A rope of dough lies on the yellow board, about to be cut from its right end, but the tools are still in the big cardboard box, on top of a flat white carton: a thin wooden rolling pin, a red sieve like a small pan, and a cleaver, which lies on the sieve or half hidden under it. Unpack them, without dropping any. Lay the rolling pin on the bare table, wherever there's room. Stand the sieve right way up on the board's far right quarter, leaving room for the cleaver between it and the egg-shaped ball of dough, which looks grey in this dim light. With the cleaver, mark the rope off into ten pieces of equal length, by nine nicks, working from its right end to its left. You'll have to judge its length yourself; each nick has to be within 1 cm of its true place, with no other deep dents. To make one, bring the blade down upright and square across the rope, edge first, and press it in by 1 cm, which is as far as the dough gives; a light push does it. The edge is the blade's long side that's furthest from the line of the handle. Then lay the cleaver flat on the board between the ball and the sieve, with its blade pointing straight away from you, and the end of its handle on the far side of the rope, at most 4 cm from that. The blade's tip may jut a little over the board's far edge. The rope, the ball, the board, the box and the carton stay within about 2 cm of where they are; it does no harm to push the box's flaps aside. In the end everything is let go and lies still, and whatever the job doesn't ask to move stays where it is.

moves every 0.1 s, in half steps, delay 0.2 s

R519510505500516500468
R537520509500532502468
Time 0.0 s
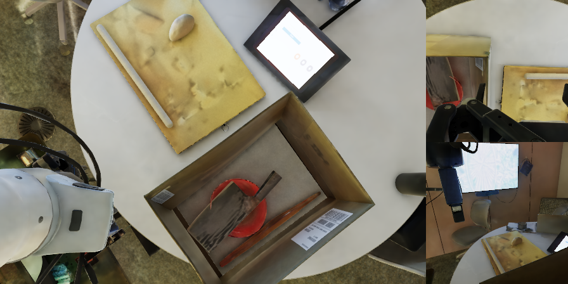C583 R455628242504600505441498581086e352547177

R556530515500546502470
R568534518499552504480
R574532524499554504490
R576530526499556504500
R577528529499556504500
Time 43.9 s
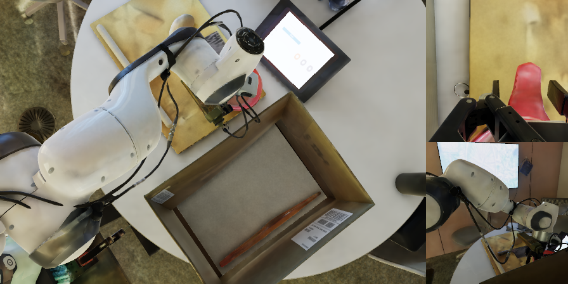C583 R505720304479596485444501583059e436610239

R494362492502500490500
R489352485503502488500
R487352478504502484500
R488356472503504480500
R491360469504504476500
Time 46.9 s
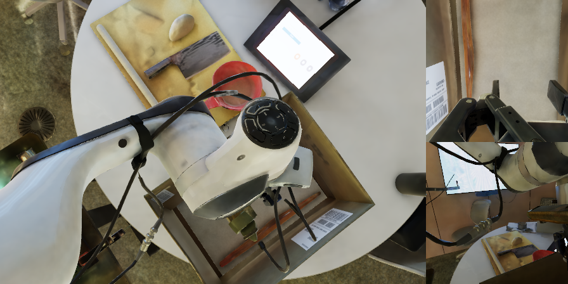C583 R531665241513596477446527580059e420562212

R559560434498494493500
R559564436499494494500
R558570440499494496500
R557574442499494496500
R558574446499494496500
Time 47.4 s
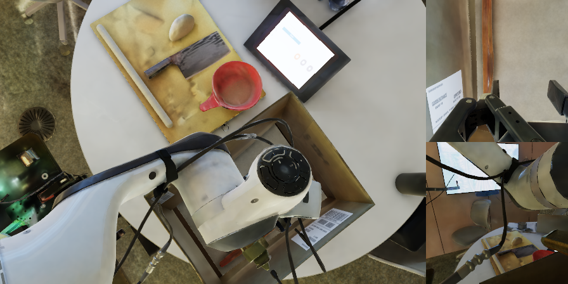C583 R538675227514596476446528579059e425565210

R559576452499494496500
R560578457499496494500
R561576461499496494500
R552558473499496494500
R547552483499494496500
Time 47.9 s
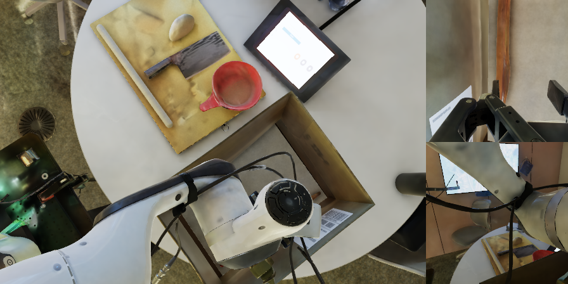C583 R543688217514596476446528579059e431571208

R542548489499494496500
R539544493499496496500
R536542494499496494500
R536538494499496494500
R534532494499496494500
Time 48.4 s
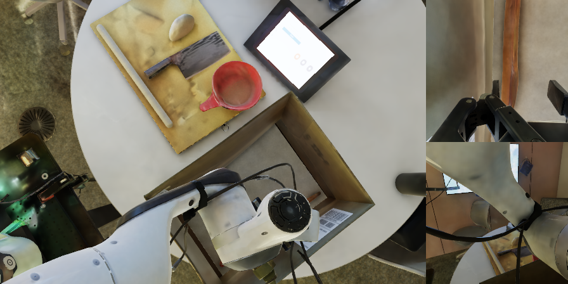C583 R546696214513596476445528579059e436576208

R534528494499496494500
R532526493499496494500
R532524493499496494500
R532526493499496496500
R530520495499496496500
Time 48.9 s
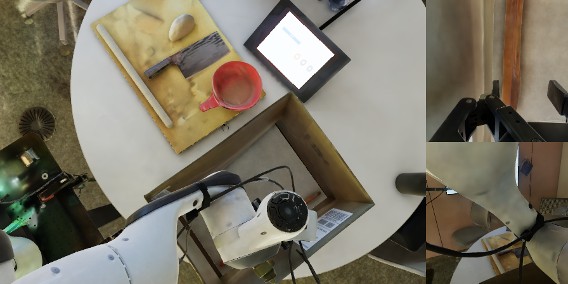C583 R547701213514596476445528579059e438579208

R530514497499496494500
R529510499499496494500
R527508498499496494500
R527506498499496496500
R527506498499496496500
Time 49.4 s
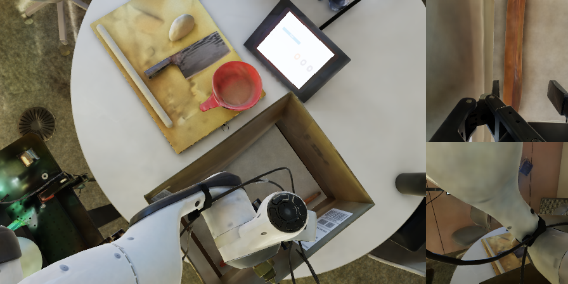C583 R547703212514596476445528579059e439581208

R523506499
R516506500
R508504500
hold
hold
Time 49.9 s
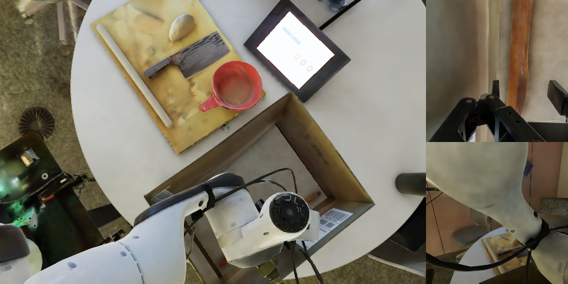C583 R551704212516596476444529578059e440582208

hold
R496498499
R496498499
R496498499
R496498499
R496498499
R496498499
R496498501
R496498501
R496498501
R496498501
R496498499
R496498499
R496498499
R496498499
R499504498500502500485
R499510498502502500485
R500512498502502500488
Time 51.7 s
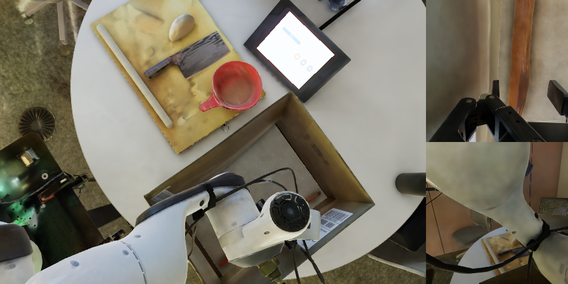C583 R551704212516596476444529578057e440583208

R503516497
R507520498
R509522498
R511526498
R513530497
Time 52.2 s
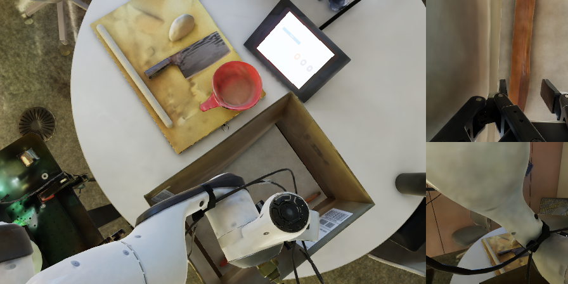C583 R551705212516596475444529578044e440583208

R515528497
R519530498503504497500
R521530499
R523528499
R522528501
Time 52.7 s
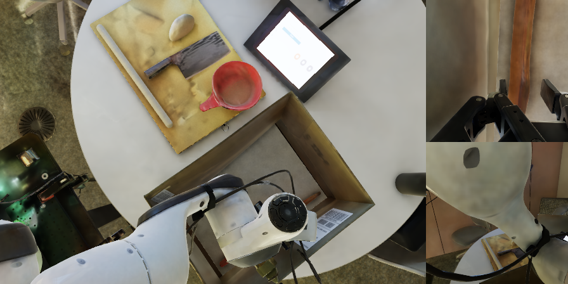C583 R550708211515596475444529578044e441584209

R524530502
R524526502503504497500
R524526502503504497500
R524526502505504497500
R524526502505504497500
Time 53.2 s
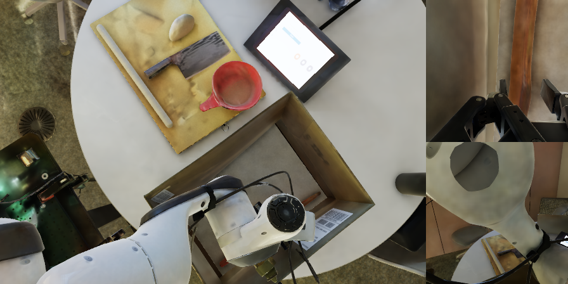C583 R550710210515596475444529577044e442586209

R525528500505504497500
R524528502505504497500
R524528502505504495500
R524526504505502495500
R522526503505504497500
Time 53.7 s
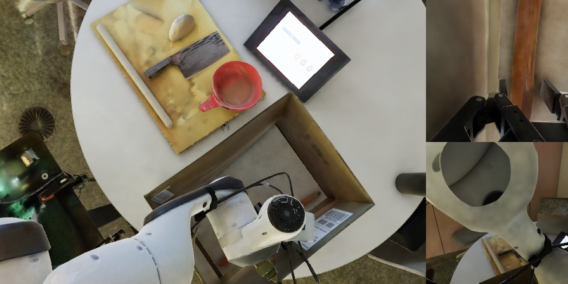C583 R551713209515596475444529578044e443588209

R522526501505504497500
R522526501505504497500
R522524501505504497500
R500500500500500500500
hold
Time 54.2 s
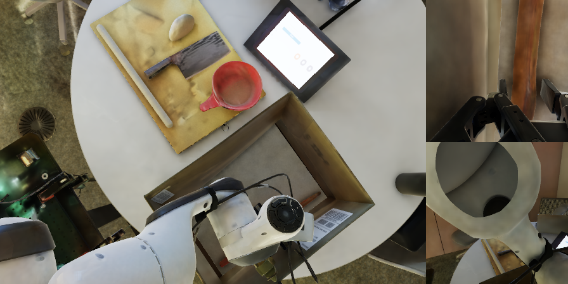C583 R551714209515596475444529578044e443589208

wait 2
R500500500500500500460
R500500500500500500460
R500500500500500500460
R500500500500500500469
R500500500500500500474
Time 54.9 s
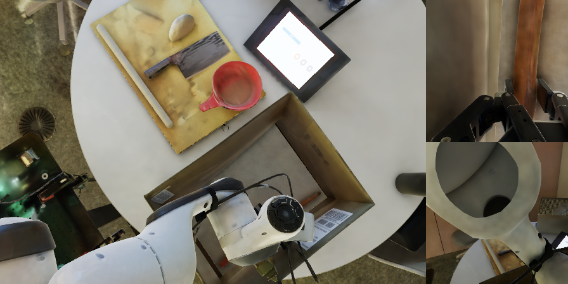C583 R551714209515596475444529577027e443589208

R500500500500500500474
R500500500500500500474
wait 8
R494468509
R488436518
R478402530
R469380536
R459368542
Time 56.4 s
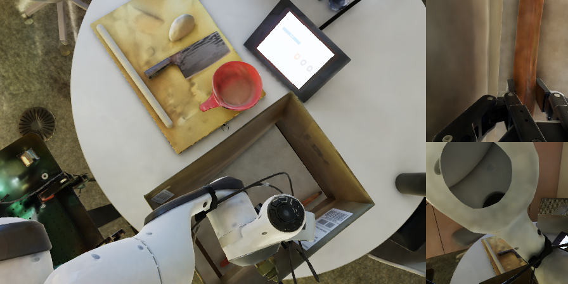C583 R551709211516595475444530577027e441585209

R452366544
R446366547
R443366550
R438370553502506500490
R437374557502508500490
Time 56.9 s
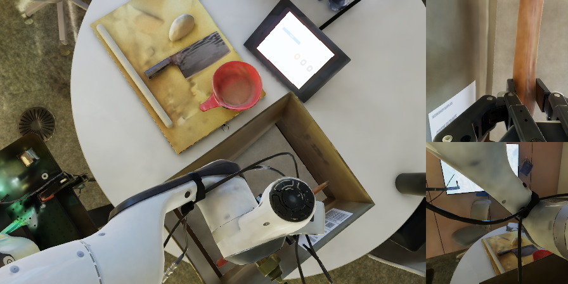C583 R545684219516595474443530576027e431572210

R427392563502514500490
R422408570502518500490
R417436571502522500490
R420458569502526500490
R425474562500528500490
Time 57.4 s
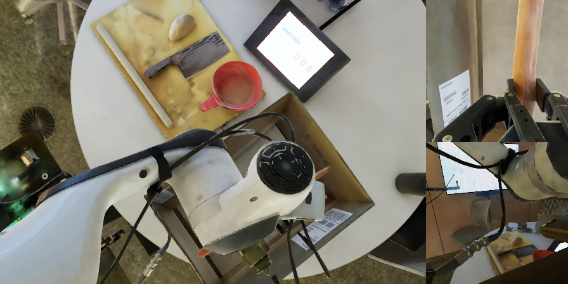C583 R533664231514595474448530580027e419561211

R428486559500530500490
R428492561500532500490
R427494563502532499490
R448494547502524499490
R445494549502526500490
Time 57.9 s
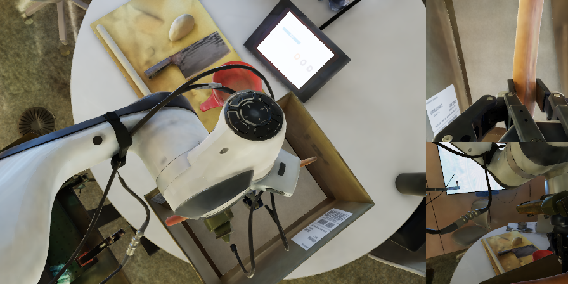C583 R519661243509595471463530588027e412557213

R440494551502528500490
R429494563502532500490
R444494554504526501490
R439494557506526501490
R436494561506530501490
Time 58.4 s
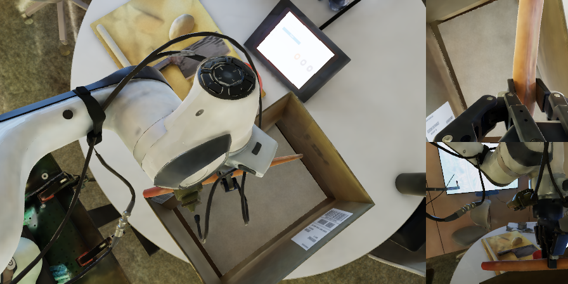C583 R509661252505595468477532592027e409556215

R426494567506534501490
R441494556505526503490
R438494559505526503490
R434496562505530503490
R425496571505534503490
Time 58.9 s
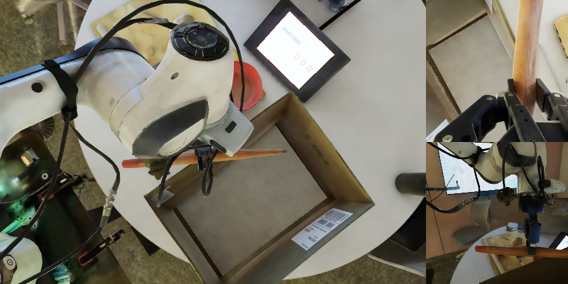C583 R499660261501595468491532594027e406555217

R441496558505526503490
R438494561506526501490
R436494563505530503490
R425492571505534503490
R441494558505526503490
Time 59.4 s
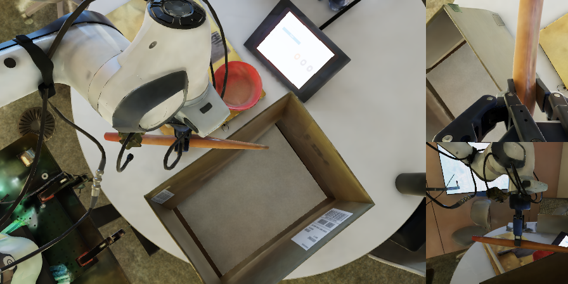C583 R488660270497595468506532595027e404555219

R437492557505528503490
R431494557505534503490
R426494558505536503490
R413494555505540503490
R404496549505542503490
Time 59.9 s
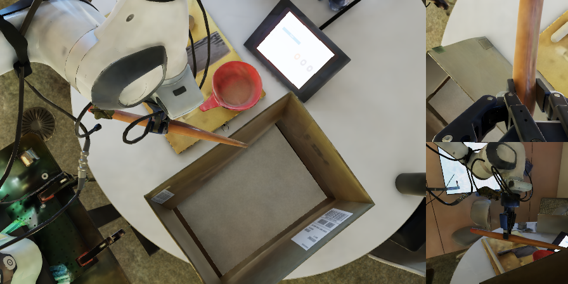C583 R477660279492595470523531592027e401555220

R415494537505538505490
R412494524505540505490
R406496514505544503490
R420496509505538503490
R412496508505540503490
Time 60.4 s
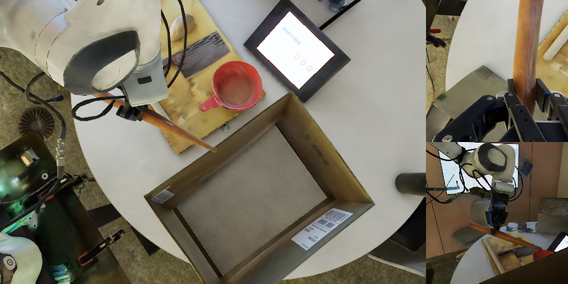C583 R462661285486595472544531584027e397553219

R405498508508544502490
R420498509508538502490
R416502509508540500490
R410504507508544500490
R426504509508538502490
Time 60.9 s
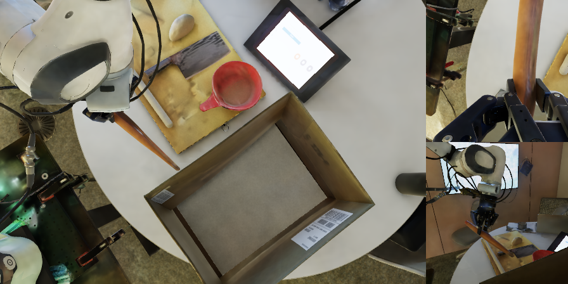C583 R448661283480595475561532572027e392549214

R430518510508536502490
R433534513508536500490
R443558515508532500490
R451576515508526502490
R465566516508520502490
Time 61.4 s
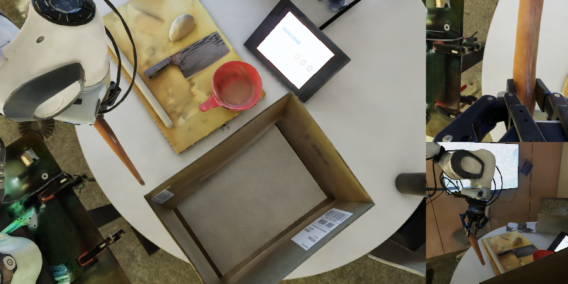C583 R436667282476595481575531559027e387547210

R481572520505514503490
R492578525505512503490
R497590530505510503490
R497570530505508503490
R499574531505506503490
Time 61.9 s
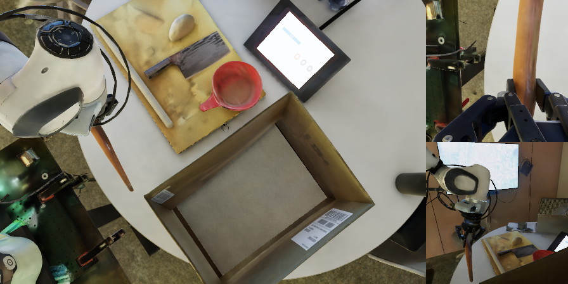C583 R432681281476595483578530555027e389548213

R498578533505506503490
R500590533505506503490
R499572531505506503490
R501578529505506503490
R501582531507506504490
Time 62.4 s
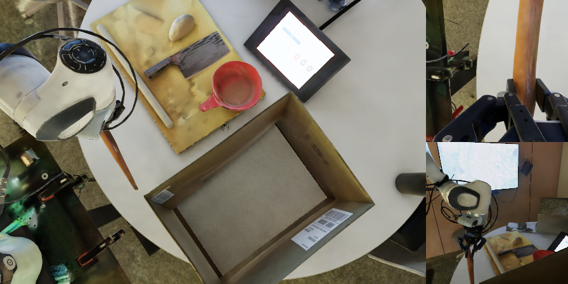C583 R432695281476595482579530554027e394552220

R503592532507504504490
R501574529507504504490
R501580529505502505490
R503584532505502505490
R506590534507502504490
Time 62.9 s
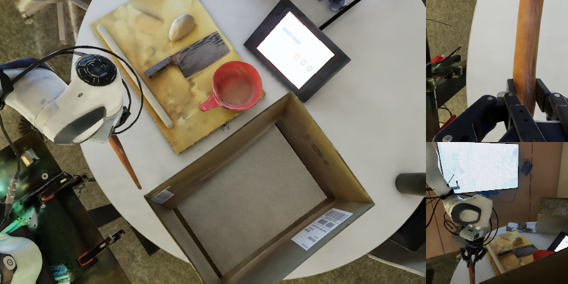C583 R432709280476595483579530553027e400558228

R506576536507504504490
R506572534507504504490
R506562534507504504490
R506556534507502504490
R504550534505502503490
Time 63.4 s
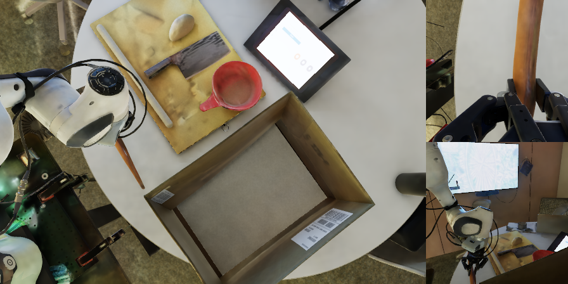C583 R432721281476596483580530553027e405564234

R505544532505502503490
R505538532505502503490
R505534532505504503490
R507532530507504504490
R505530530507504504490
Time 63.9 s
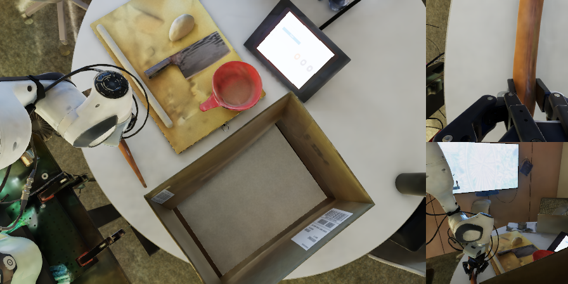C583 R432728281476595483579530553027e408569238

R506530528507502504490
R506526528505502503490
R506520528505504503490
R506514528505504503490
R506512528505504503490
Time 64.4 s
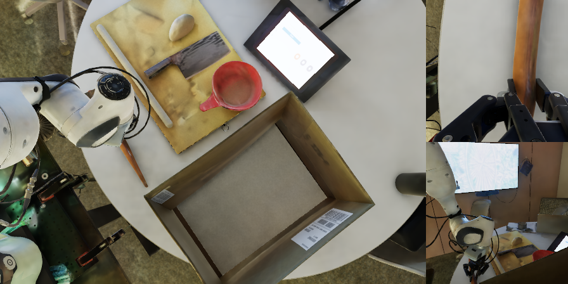C583 R432731281475595483579530553027e409571239

R504510528505504503490
R504510528505504503490
R503510523505502503490
R503508515
R501506506
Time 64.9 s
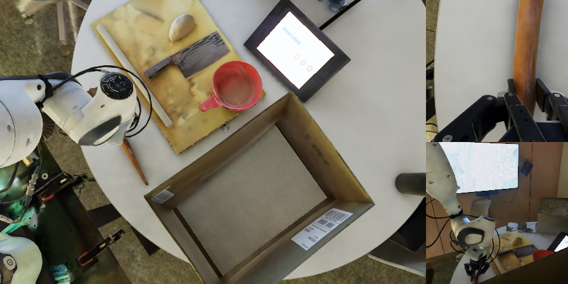C583 R432732284474595485580530553027e409572240

hold
hold
hold
hold
hold
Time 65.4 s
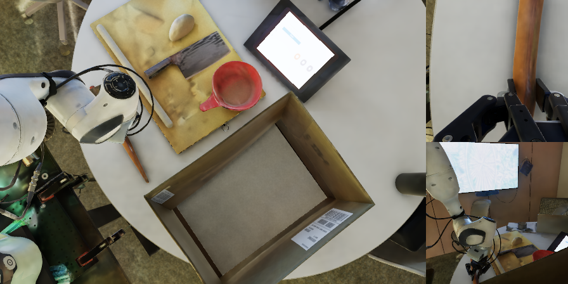C583 R432733285473595485579530553027e410573241

hold
hold
hold
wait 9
R500498500500500498524
R500498500500500498524
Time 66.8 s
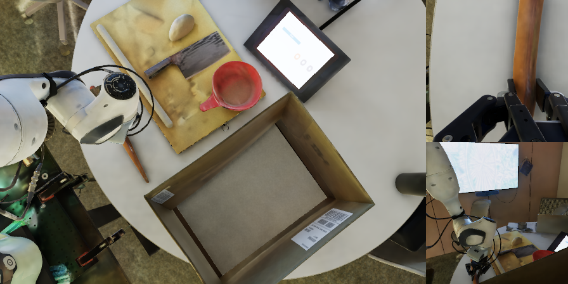C583 R432733285473595486579530553027e410573241

R500498500500500500524
R500498500500500500516
R500498500500500500507
hold
hold
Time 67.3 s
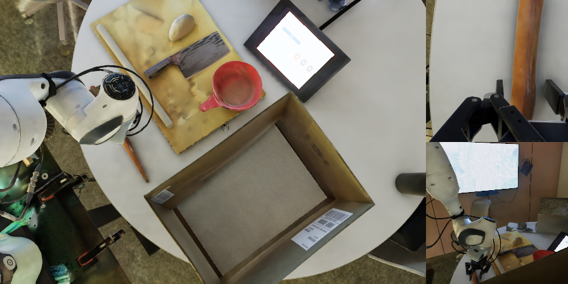C583 R432732285474596486580529553050e410572240

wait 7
R507464504
R514428510500498498500
R522408518503490497500
R532400522506482493500
R540414524509470488500
R544430523512462486500
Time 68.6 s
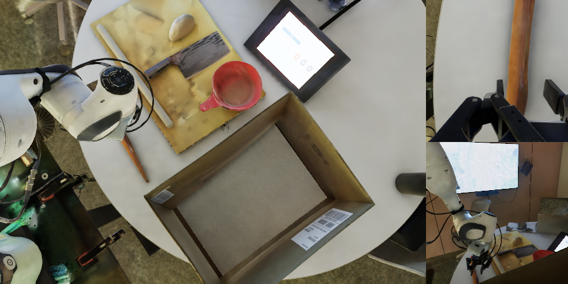C583 R435723289475596489578527556050e407568237

R545448525514456483500
R548460532517454481500
R551466537517452479500
R552468541519450480500
R551468543519450480500
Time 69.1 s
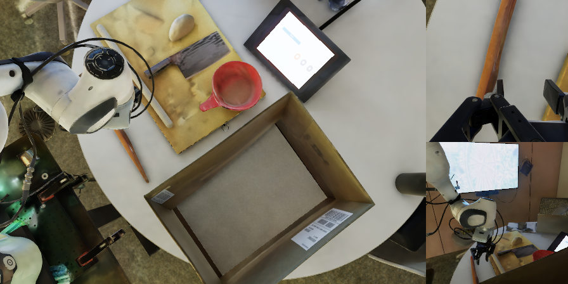C583 R442712296486599494565514574050e404563232

R552466548519450480500
R554466548519450480500
R554466550522450478500
R555466552522450478500
R555466552521450480500
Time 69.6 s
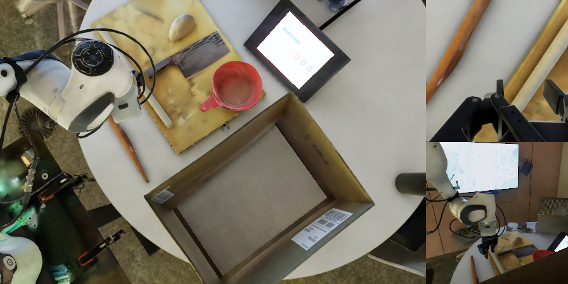C583 R451704305499600507537494593050e404561230

R553468552519450480500
R555468554520450478500
R548474557518452476500
R543484560515452473500
R532498563511454470500
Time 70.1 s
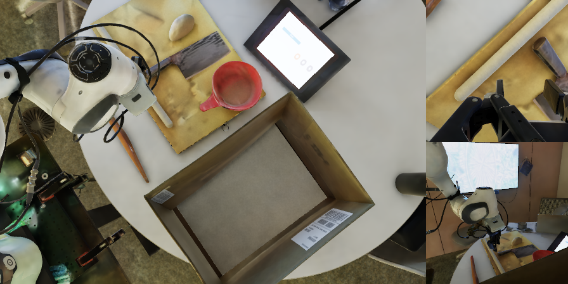C583 R460697314508597522506477597050e406561228

R523510565510456467500
R514524569507460463500
R510534568504462460500
R508538570502462457500
R505538573504464456500
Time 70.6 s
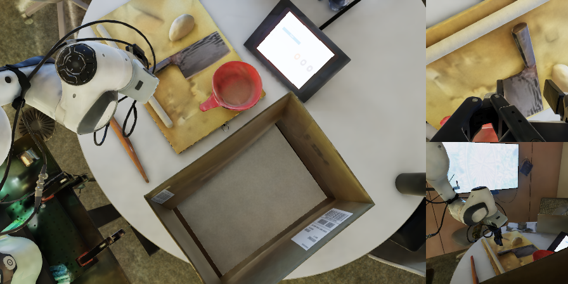C583 R463696323521592532474473593050e405563232

R507538574504466456500
R509540572505468454500
R514548571503472453500
R519556568501476451500
R527570566502484449500
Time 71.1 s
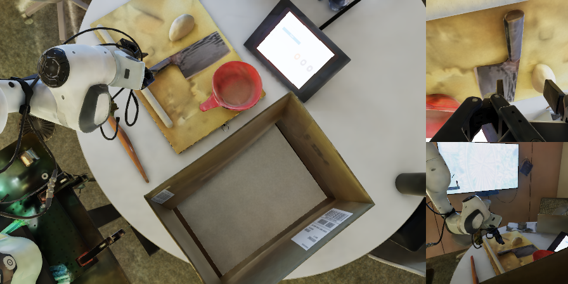C583 R462700332537584541449481584050e394572247

R533574561503490451500
R528564556504492460500
R527560550504494466500
R529550544504496474500
R528542538505498479500
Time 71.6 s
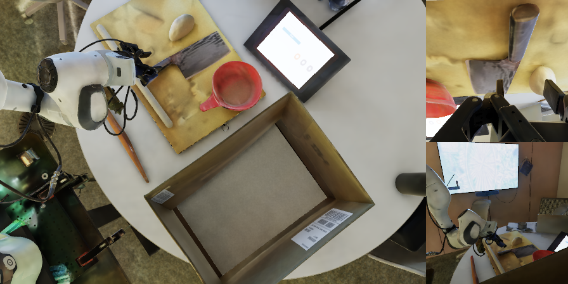C583 R465712338553573543442494581050e378590263

R523534534504498482500
R517528533503498486500
R511526531505498489500
R509524531505498489500
R508522529505498489500
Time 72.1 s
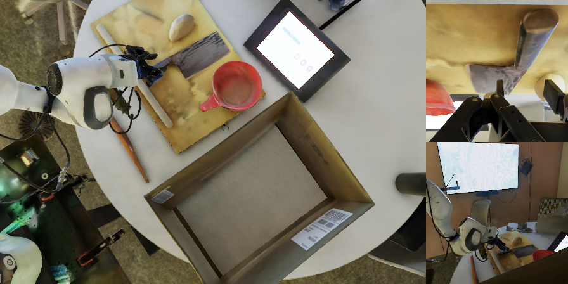C583 R468718340559568543442499582050e373603268

R506524526505498489500
R504520526504498491500
R502516525504498493500
R500510525503498495500
R501504523503498495500
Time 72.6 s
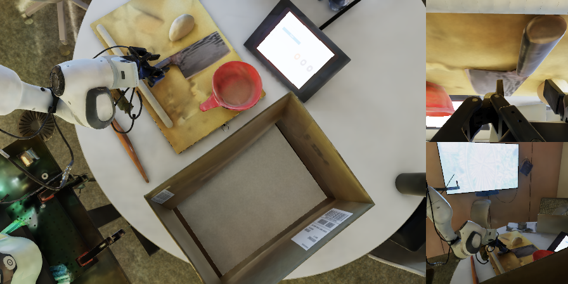C583 R470721340562566543443500582050e371608270

R499502522503498497500
R497504520
R498506516
R500506510
R501504504
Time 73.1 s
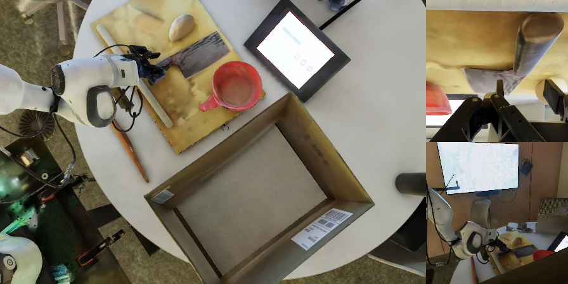C583 R469721343562565544442500582050e370611270

hold
hold
hold
hold
hold
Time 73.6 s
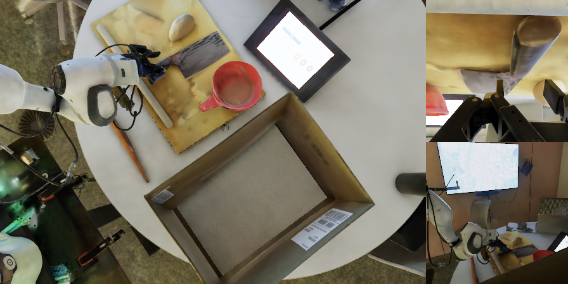C583 R470722344563564544442500582050e369613271

hold
R500504500
R503510503
R503512503
R507518504
R511522507
R511522507
R513524507
R511526507
R509524506
R507524506
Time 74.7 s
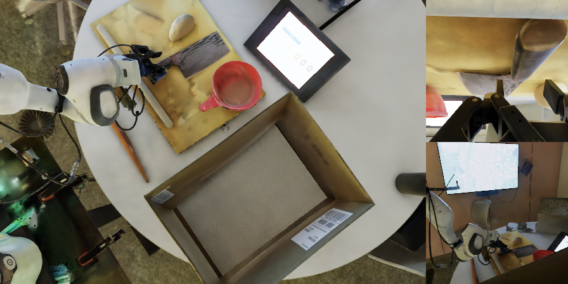C583 R471724344563564544442501581050e370615271

R507526506
R505526505
R505526503
R503526503
R501526502
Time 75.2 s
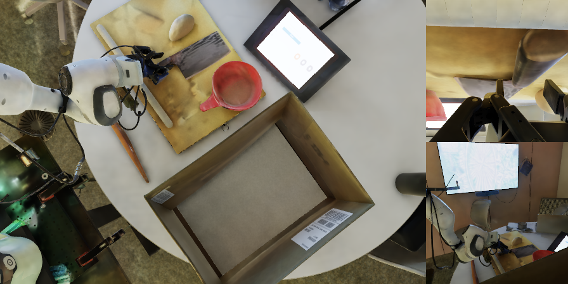C583 R472726345563564544442501581050e371618271

R501526502
R501526502
R501526502
R501524502
R501520502
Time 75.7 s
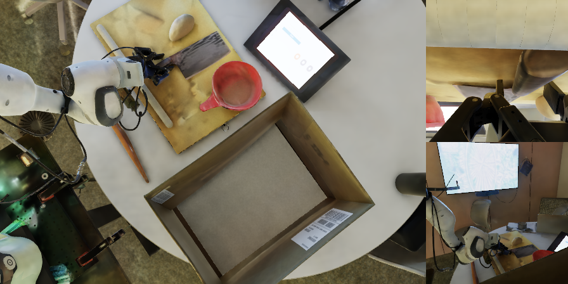C583 R472729345563564544442501581050e371620271

R502520500
R502520500
R500520498
R500520498
R500500500500500500500
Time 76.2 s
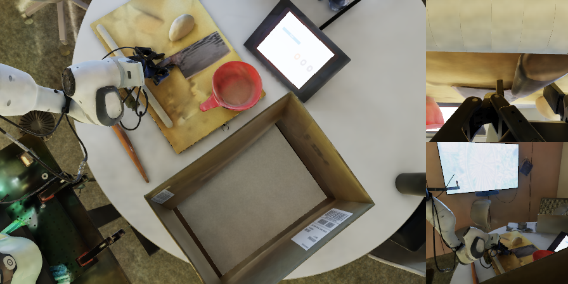C583 R472729345563563545442500582050e371621271

R500500500
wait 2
R500500500500500500460
R500500500500500500460
R498500500500500500460
R496502501498498500463
